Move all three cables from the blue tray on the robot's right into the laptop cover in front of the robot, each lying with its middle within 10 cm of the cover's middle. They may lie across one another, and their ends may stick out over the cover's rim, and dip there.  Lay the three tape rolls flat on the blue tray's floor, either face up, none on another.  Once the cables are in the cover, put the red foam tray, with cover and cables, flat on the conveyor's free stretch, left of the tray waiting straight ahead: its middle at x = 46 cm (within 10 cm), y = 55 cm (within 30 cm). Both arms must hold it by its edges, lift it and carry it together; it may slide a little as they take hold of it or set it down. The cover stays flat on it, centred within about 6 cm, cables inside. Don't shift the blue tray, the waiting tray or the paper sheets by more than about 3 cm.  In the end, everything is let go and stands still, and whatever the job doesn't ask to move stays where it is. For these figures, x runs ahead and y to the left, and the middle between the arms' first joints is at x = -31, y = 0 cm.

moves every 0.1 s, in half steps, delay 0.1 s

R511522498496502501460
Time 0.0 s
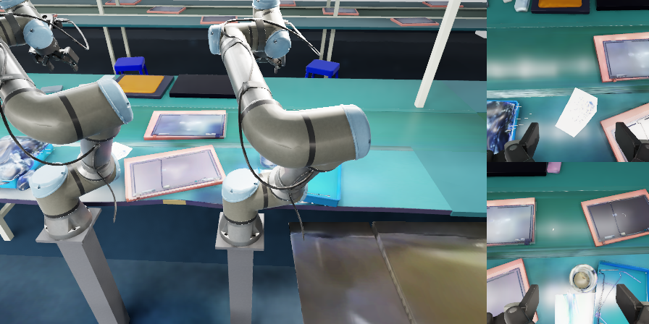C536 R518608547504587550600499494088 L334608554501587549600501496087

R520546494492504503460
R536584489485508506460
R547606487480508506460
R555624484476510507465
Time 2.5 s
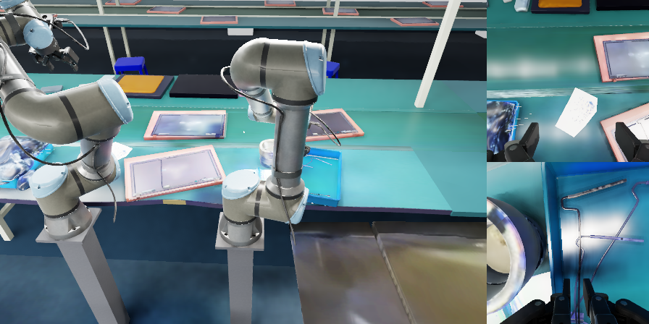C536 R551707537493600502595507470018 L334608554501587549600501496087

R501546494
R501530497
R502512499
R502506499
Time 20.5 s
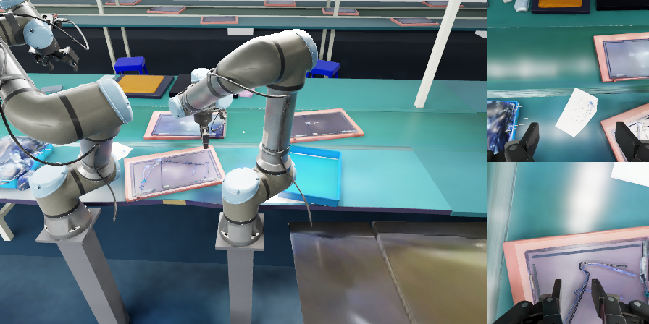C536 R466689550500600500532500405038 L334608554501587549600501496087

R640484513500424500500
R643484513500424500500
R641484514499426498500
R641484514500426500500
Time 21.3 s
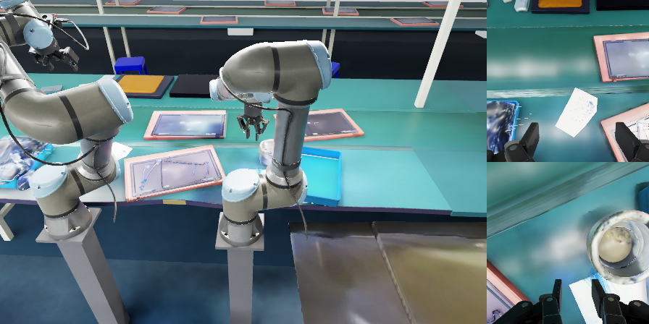C536 R515683555500600500595500468038 L334608554501587549600501496087

R531498503500482500500
R513500501500494500500
hold
hold
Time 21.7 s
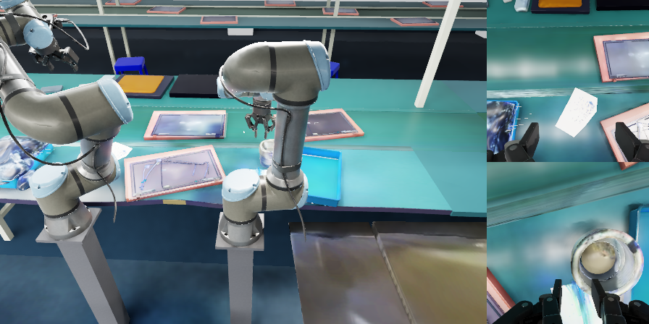C536 R518683556500600500597500475038 L334608554501587549600501496087

hold
hold
R504520509
R506538520
R505562518
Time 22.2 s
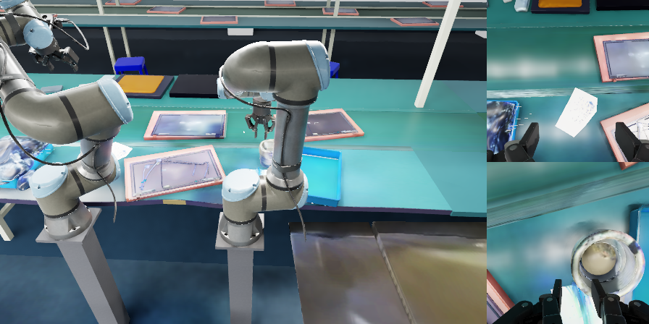C536 R519686557500600500597500475038 L334608554501587549600501496087

R502570511
R501562502
R501546502
R502524499
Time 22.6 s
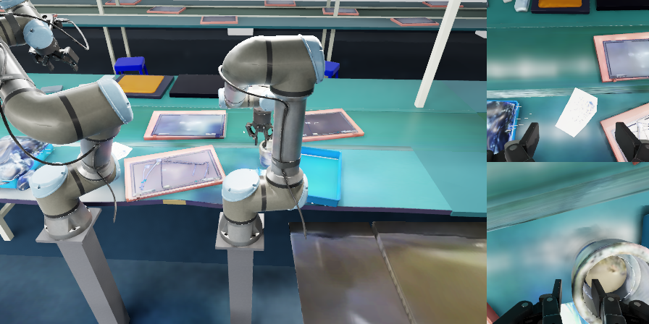C536 R519696559500600500597500475038 L334608554501587549600501496087

R502512499
hold
hold
hold
R500500500499500498462
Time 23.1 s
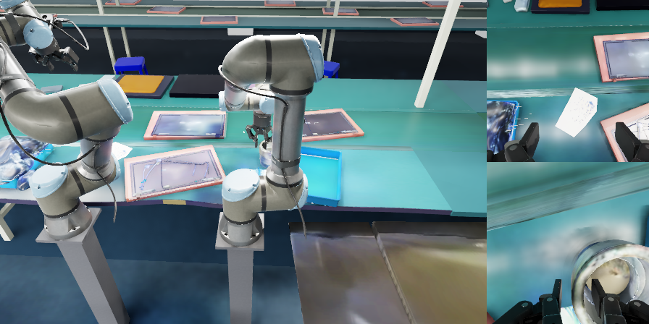C536 R519698559500600500597500475038 L334608554501587549600501496087

R500500500499500498462
R500500500500500500465
R498498501500498500481
R498498501500498500486
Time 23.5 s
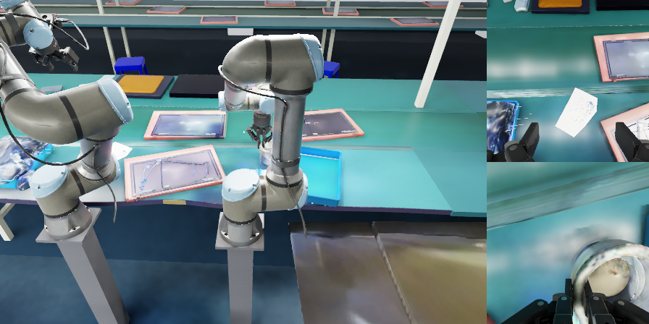C536 R519698559500600500597500475014 L334608554501587549600501496087

R500500500500500500486
R499500503500500500486
R500500500
hold
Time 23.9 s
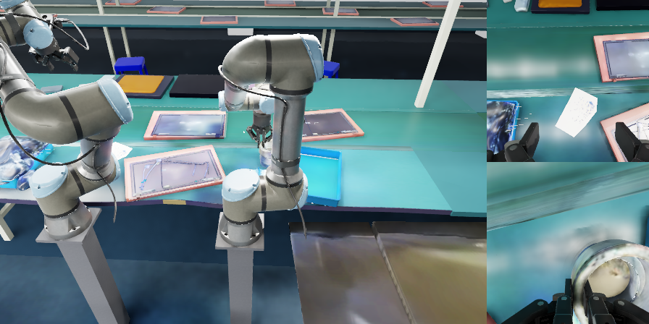C536 R519698559500600500597500475014 L334608554501587549600501496087

hold
hold
R500478500
R500456500
R499460503
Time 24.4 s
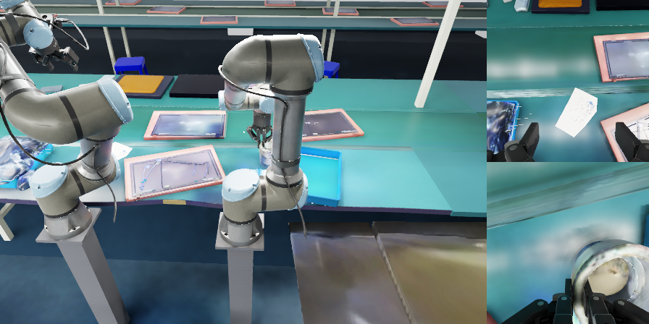C536 R519695559500600500597500475014 L334608554501587549600501496087

R499482503
hold
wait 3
R528500495
R555500489
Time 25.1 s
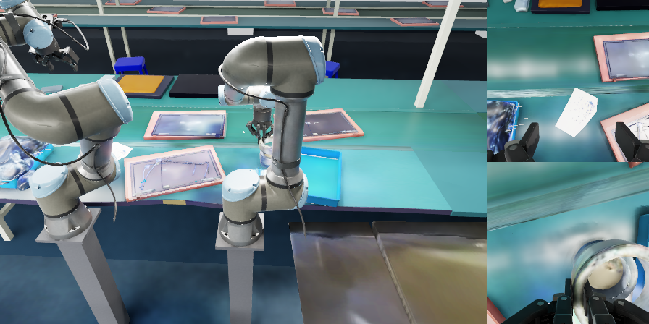C536 R520692559500600500597500475014 L334608554501587549600501496087

R605500479
R631500475
R653500472
R653500472
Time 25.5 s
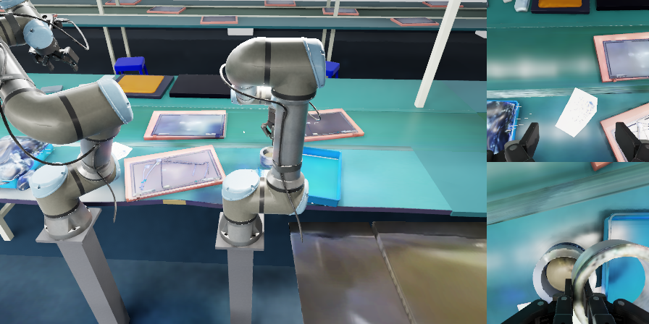C536 R542692555500600500597500475014 L334608554501587549600501496087

R655500471
R654500469
R619526476
R585552483
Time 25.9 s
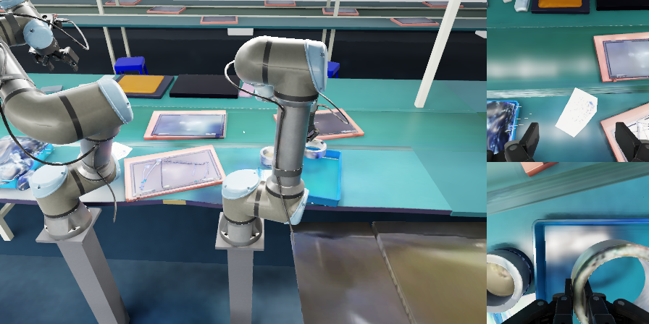C536 R569693550500600500597500475014 L334608554501587549600501496087

R539580493
R518588495
R501572497
R501550497
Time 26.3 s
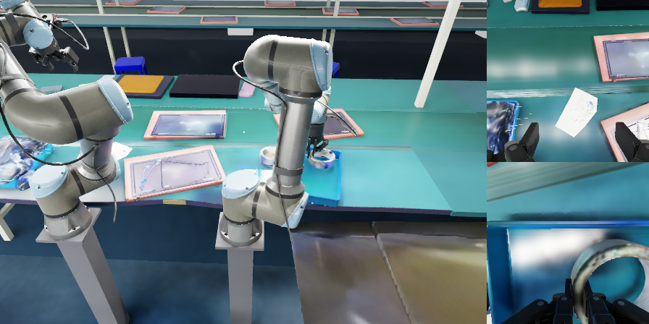C536 R573707549500600500597500475014 L334608554501587549600501496087

R499522498
R499510498
hold
hold
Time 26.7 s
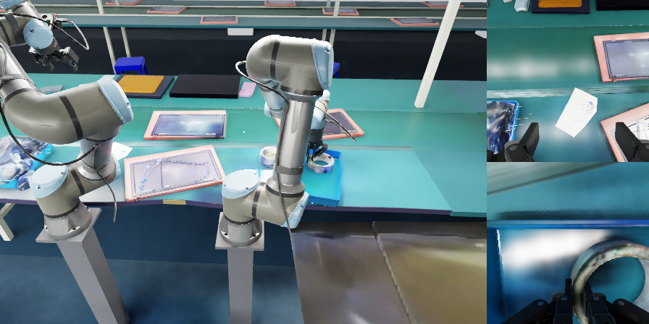C536 R573710549500600500597500475014 L334608554501587549600501496087

R502500499500500500524
R500500500500500500524
R500490500500500500524
R500480500500500500513
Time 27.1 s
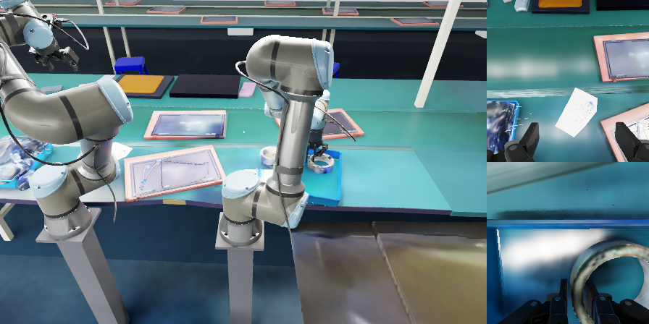C536 R573710549500600500597500475037 L334608554501587549600501496087

R500444500
R498416501
R458416507
R422438510
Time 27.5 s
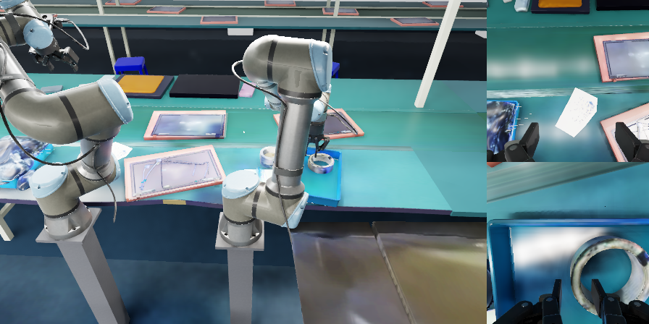C536 R572698549500600500597500475038 L334608554501587549600501496087

R378468514
R364482514
R352492514
R355492515
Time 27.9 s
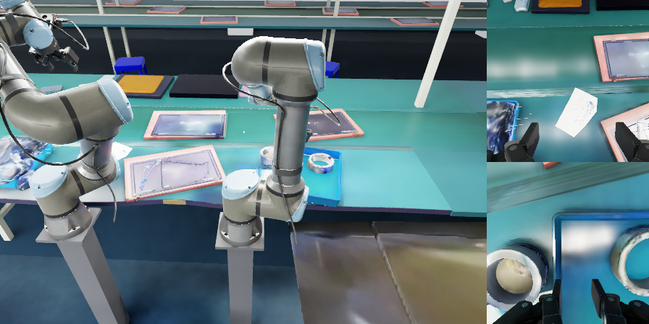C536 R551694551500600500597500475038 L334608554501587549600501496087

R361492513
R365492513
R396494508
R422496507
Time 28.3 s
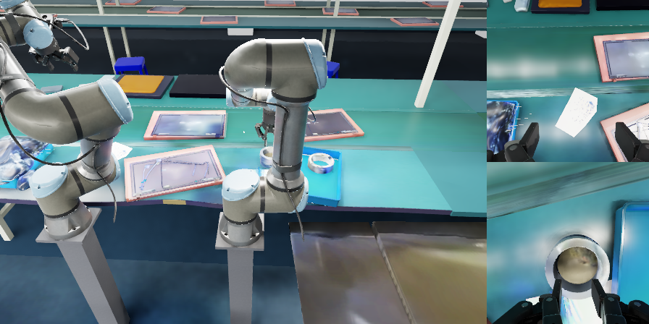C536 R524692554500600500597500475038 L334608554501587549600501496087

R463498503
R484500501
hold
hold
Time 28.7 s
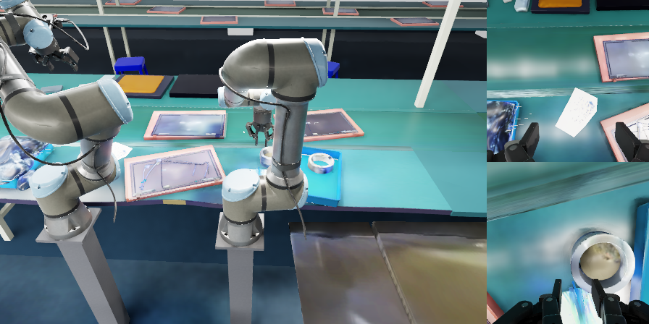C536 R519692554500600500597500475038 L334608554501587549600501496087

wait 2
R503516508
R505532518
R505552518
R504560512
R502554503
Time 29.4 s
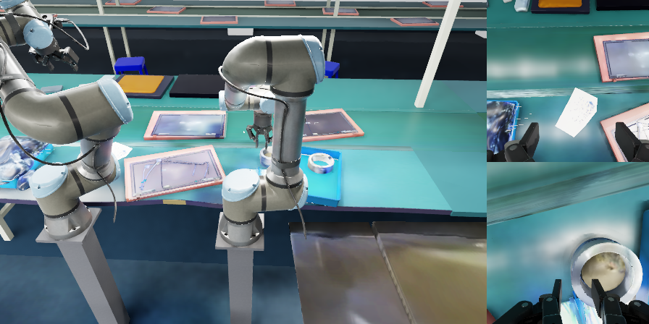C536 R520700557500600500597500475038 L334608554501587549600501496087

R501542502
R500522500
R500510500
hold
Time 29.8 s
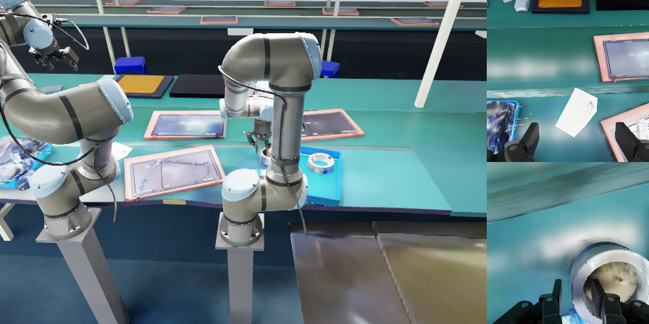C536 R520705557500600500597500475038 L334608554501587549600501496087

hold
R500500500500500500462
R500500500500500500462
R500500500500500500464
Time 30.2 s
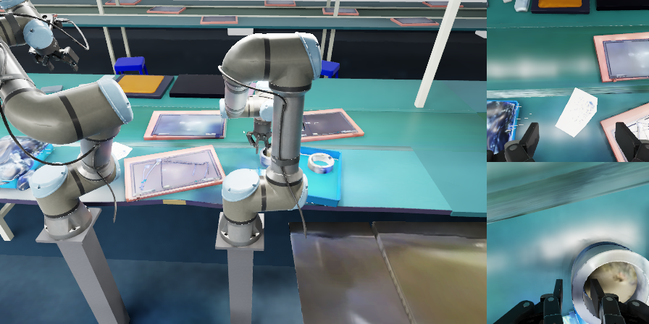C536 R520705557500600500597500475020 L334608554501587549600501496087

R500500500500500500481
R500500500500500500486
R500500500500500500486
R500500500500500500486
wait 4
R500474500
R500448500
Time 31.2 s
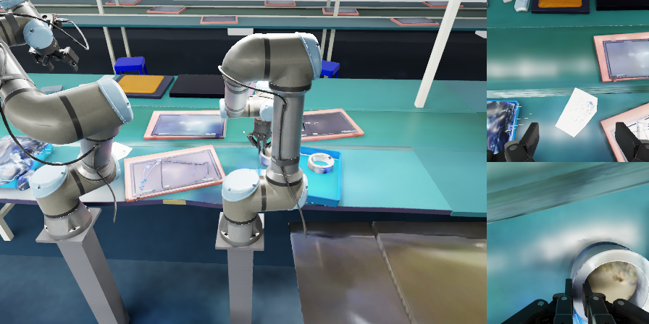C536 R520704557500600499597500475014 L334608554501587549600501496087

R501432502
R501438502
R501464502
R499482503
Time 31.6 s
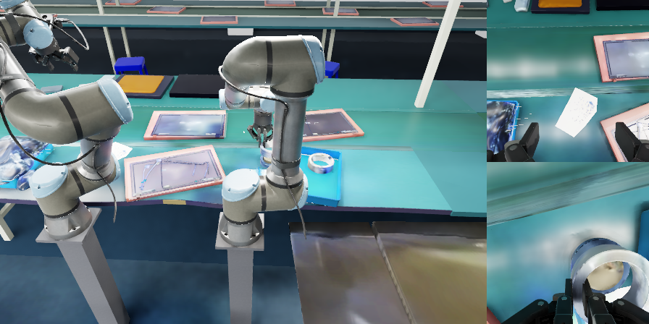C536 R520694557500600500597500475014 L334608554501587549600501496087

hold
hold
R518498480
R535498459
R566500423
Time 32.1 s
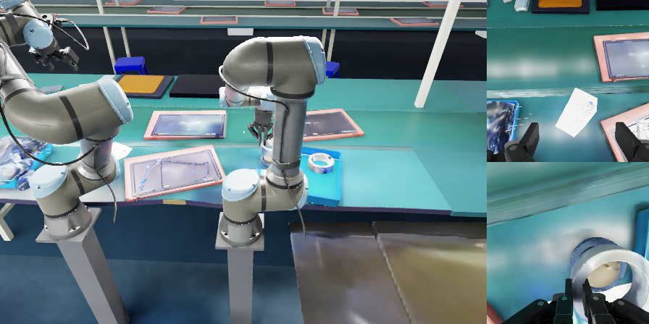C536 R523693554500600500597500475014 L334608554501587549600501496087

R581500403
R597500387
R596500385
R599500386
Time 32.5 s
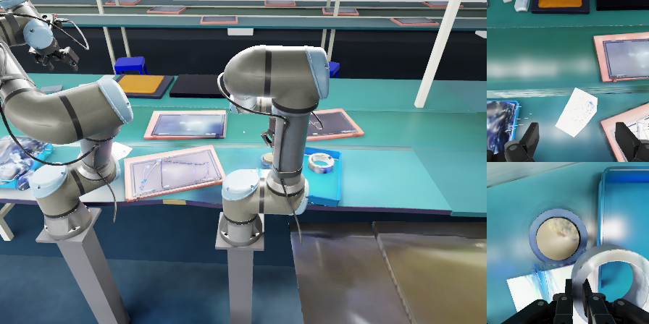C536 R539694536500600500597500475014 L334608554501587549600501496087

R598500384
R598498384
R598500384
R582518404
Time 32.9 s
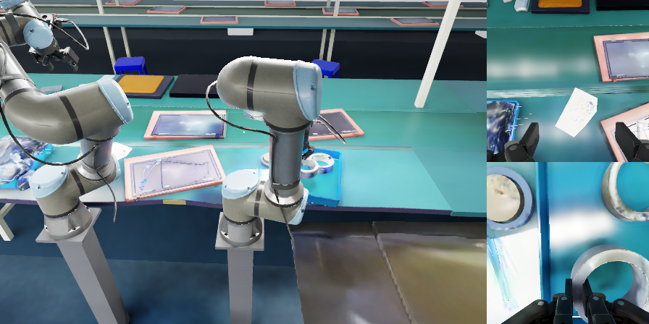C536 R557693515500600500597500475014 L334608554501587549600501496087

R566536423
R533562460
R514576481
R499568498
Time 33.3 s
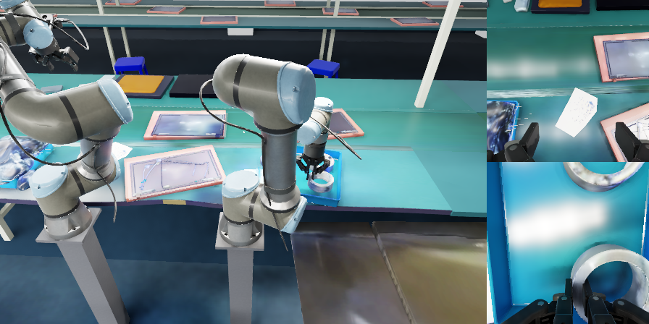C536 R565703505500600500597500475014 L334608554501587549600501496087

R500546500
R501520502
R500508500
hold
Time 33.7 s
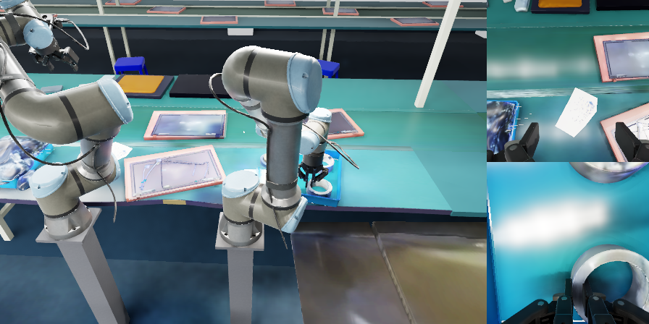C536 R565709505500600500597500475014 L334608554501587549600501496087

hold
R500500500500500500525
R500500500500500500525
R500490500500500500525
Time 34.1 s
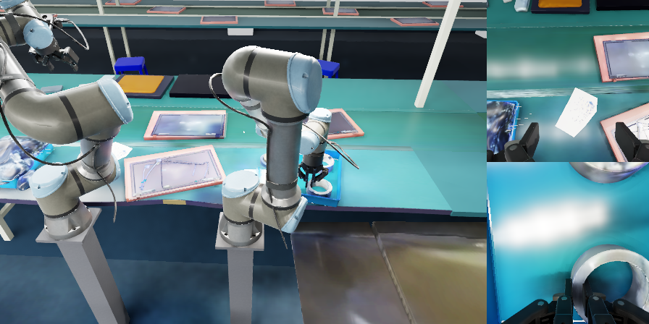C536 R565709505500600500597500475025 L334608554501587549600501496087

R500478500500500500513
R499442503
R497414507
R471420542
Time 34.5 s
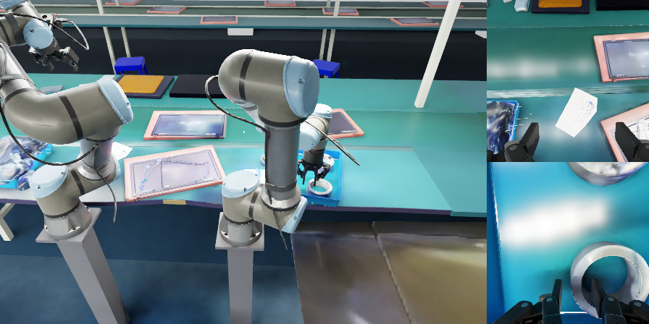C536 R565700505500600500597500475038 L334608554501587549600501496087

R446450573
R421484608500500500540
R415498619500500500540
R408508627500500500540
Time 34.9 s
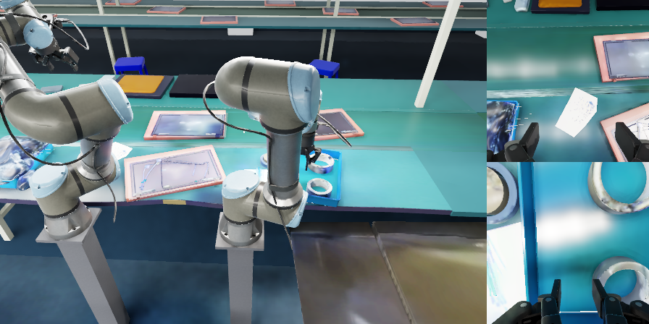C536 R553694521500600500597500475053 L334608554501587549600501496087

R408508627501500502529
R411506622501500502516
R414508618
R434506591
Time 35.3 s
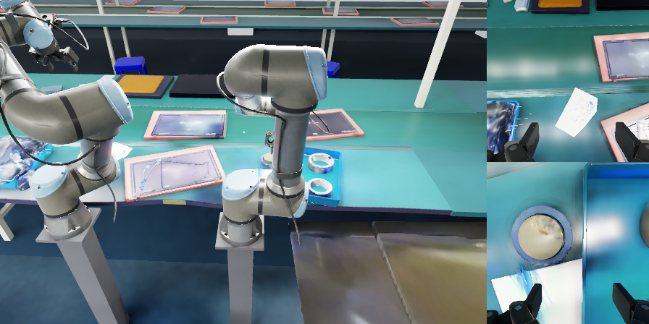C536 R537696543500600500597500475082 L334608554501587549600501496087

R450504568
R478500532
R489500515
hold
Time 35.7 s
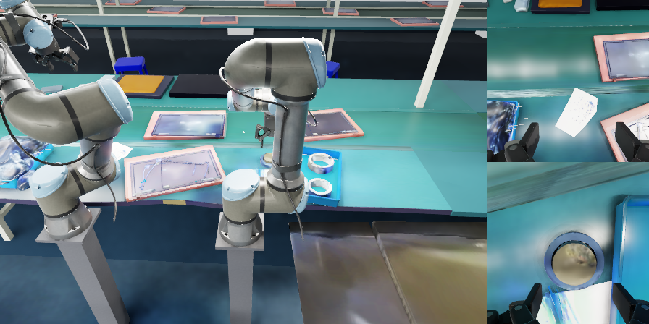C536 R530696552500600500597500475082 L334608554501587549600501496087

hold
R502518511
R505534521
R504556519
R504562512
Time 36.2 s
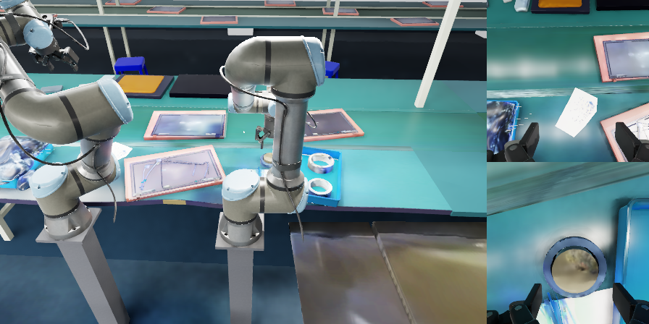C536 R531701554500600500597500475082 L334608554501587549600501496087

R502556503
R501544502
R500522500
R500510500
